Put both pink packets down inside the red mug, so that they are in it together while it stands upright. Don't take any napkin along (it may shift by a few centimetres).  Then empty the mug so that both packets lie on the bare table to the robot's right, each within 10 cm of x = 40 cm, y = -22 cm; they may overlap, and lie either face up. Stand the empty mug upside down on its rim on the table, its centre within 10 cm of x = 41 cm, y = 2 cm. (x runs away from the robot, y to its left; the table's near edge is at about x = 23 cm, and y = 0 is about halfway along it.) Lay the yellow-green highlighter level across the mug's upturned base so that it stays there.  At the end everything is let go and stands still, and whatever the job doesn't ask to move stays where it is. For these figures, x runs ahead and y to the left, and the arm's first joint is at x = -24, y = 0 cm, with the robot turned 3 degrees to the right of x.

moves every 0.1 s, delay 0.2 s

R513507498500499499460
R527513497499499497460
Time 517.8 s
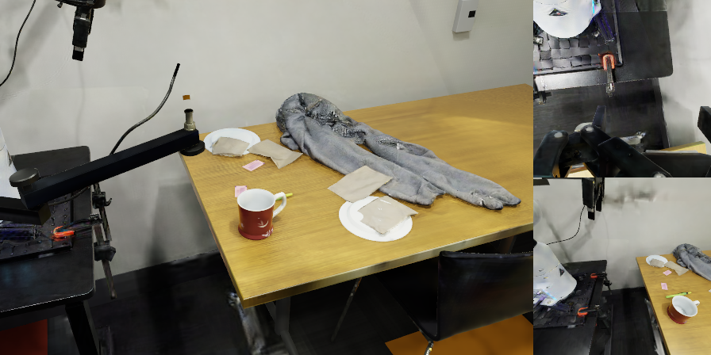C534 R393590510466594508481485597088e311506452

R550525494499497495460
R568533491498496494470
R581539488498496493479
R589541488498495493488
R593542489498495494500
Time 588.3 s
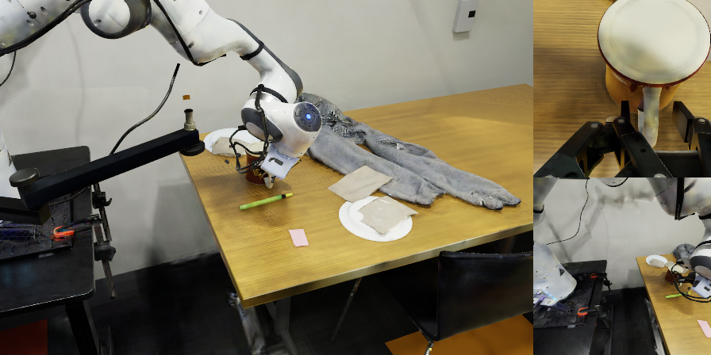C534 R500683536477579557593500537046e423556487

R498503498
R498503498
R498502498
R499502498
hold
R504488490
R508476482
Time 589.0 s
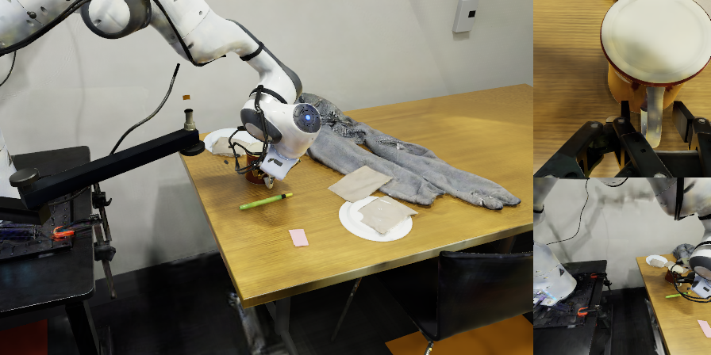C534 R499684536476578557593501537046e423555486

R508468476497494498500
R506462474496488498500
R501465475493475496500
R498472477490466494500
R496481481488458490500
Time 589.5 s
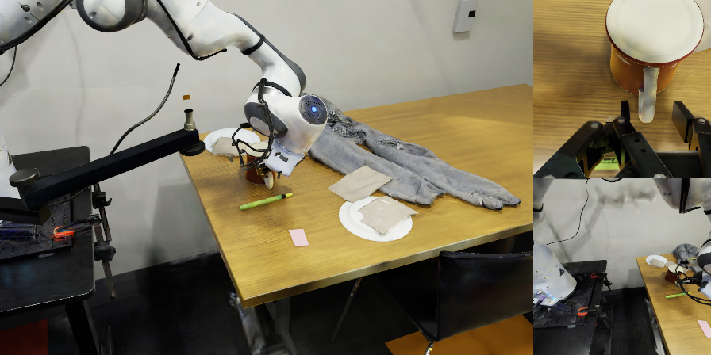C534 R502677528474582552589500545046e422552486

R495489484487453488500
R494493486487451486500
R494494486488450485500
R495494485491450483500
R495494483494450481500
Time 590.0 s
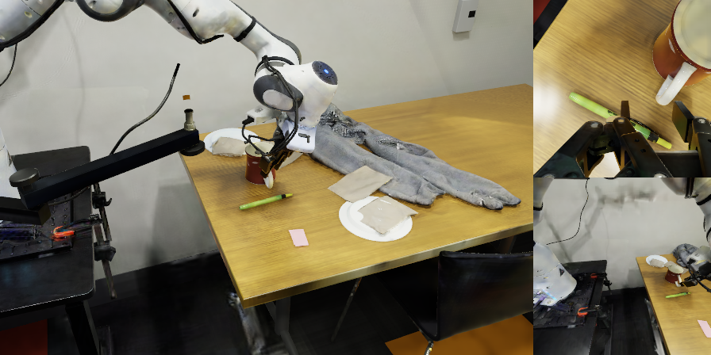C534 R499673522467592520551500586046e419549491

R492494482497451480500
R489493482498452481500
R487491483500457483500
R486490485502461485500
R487489489503468487500
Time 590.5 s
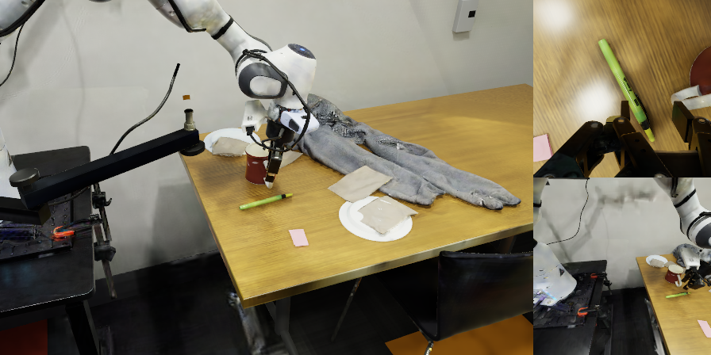C534 R500674517485599500494499600046e414542496

R488489492503473490500
R490489496503479492500
R492490499503484494500
R495490500503490496500
R497491501502493497500
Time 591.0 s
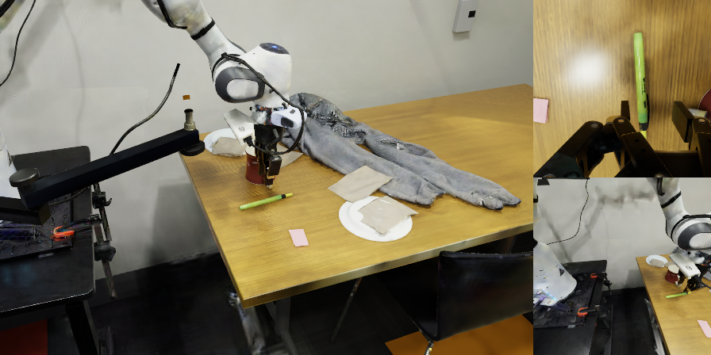C534 R497674514496600499465500594046e410535495

R499491502502496498500
R500492503502497498500
R500492503502497498500
R500493502501498499500
R499495500
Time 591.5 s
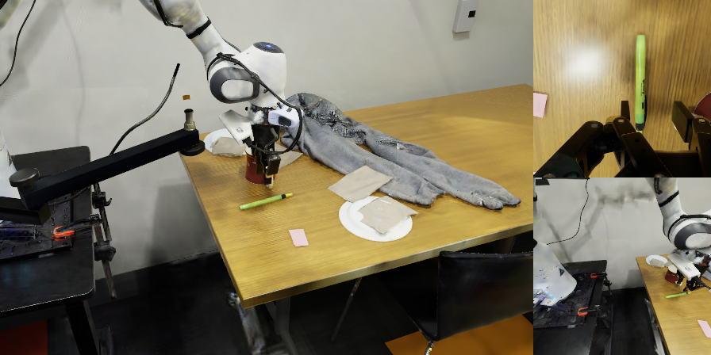C534 R496673513498600500460499591046e410533494

R500498500
R499500500
hold
R500502500
R501502500
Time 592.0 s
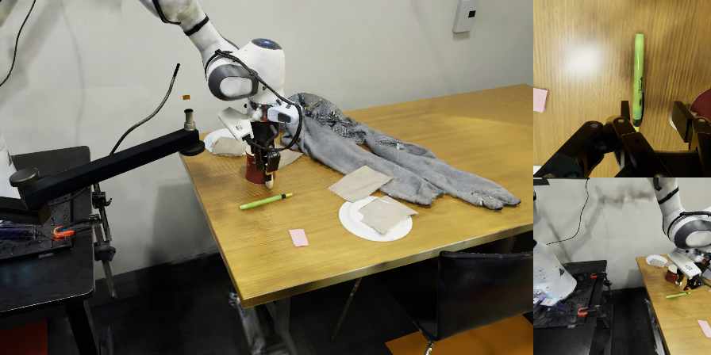C534 R496671514499600501458499591046e409531492

R502501500
R502501500
R502501500
R502501500
R502501500
R501516499
R501530499
R500540498500499499500
R501537499
R502534500
R504528502
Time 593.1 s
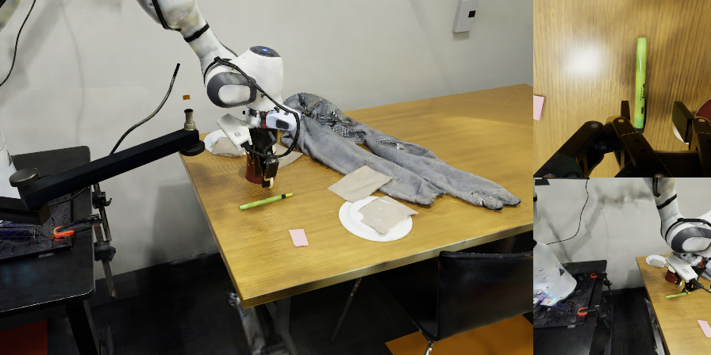C534 R495677513499600500458499591046e411533493

R506524503
R507522503
R507520503
R507518503
R507517503
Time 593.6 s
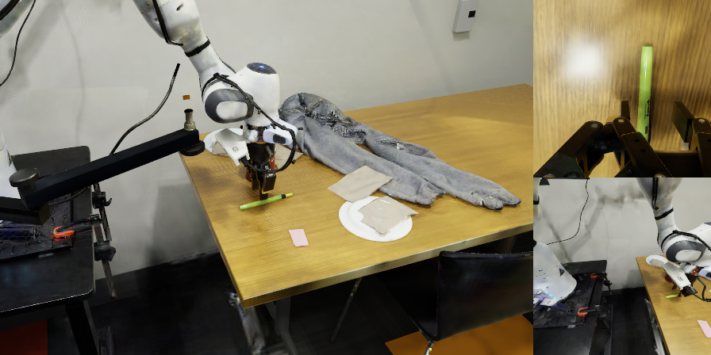C534 R494686512499600500457500590046e414539494

R507514503
R507514503
R507514503
R506512503
R506510503
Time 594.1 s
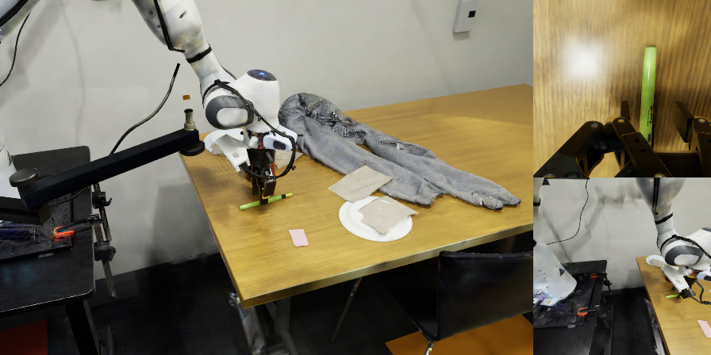C534 R494689512499600500457500590046e415542494

R506508503
R506507503
R506506503
R506506503
R505506503
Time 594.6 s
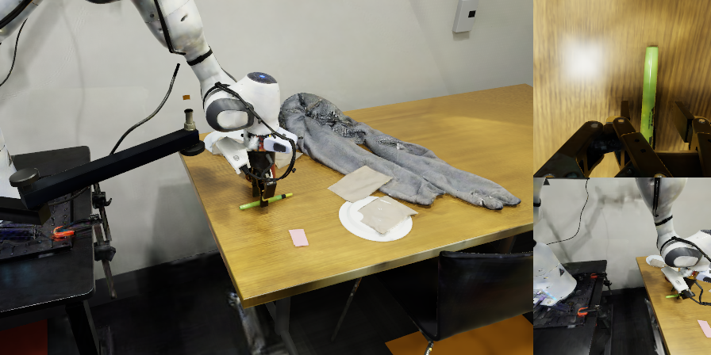C534 R495691512499600500457500590046e416543494

R503505502
R501503502
hold
hold
R499498500
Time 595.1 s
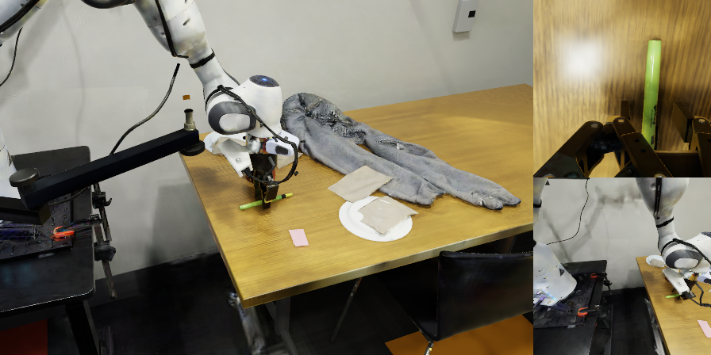C534 R496693513500600501457499590046e417545494

R499498500
R499498500
R499498500
R499498499
R499498499
R499498499
R499498499
R499497499500500500460
R499496499500500500460
R499496499500500500460
R499496499500500500466
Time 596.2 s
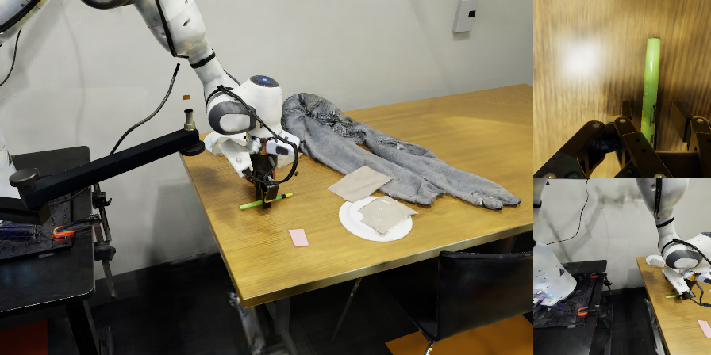C534 R496693513500600501457499590039e417545494

R498497499499500501474
R498498499499500501484
R497498499499500501488
R497498499499500501488
R497482499499500501488
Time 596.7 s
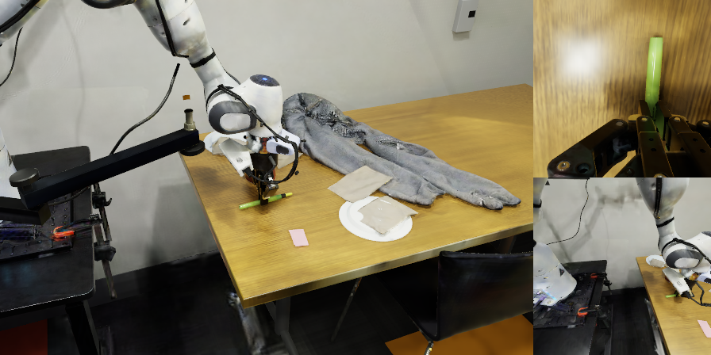C534 R496692513500600501457499590012e416544494

R497467499
R497446498
R496431497
R493430505
R490434513
R487450533
